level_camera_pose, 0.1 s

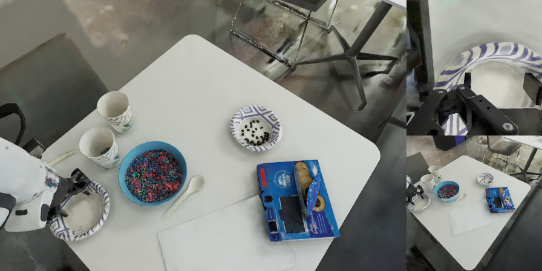R -333 679 153, 0 100 3, 64 -2 76, 68. Camera 702, 0 89 46, 100 0 0
R417670288500600503564498576068

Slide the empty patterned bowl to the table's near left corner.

R412671293500600500565500576068
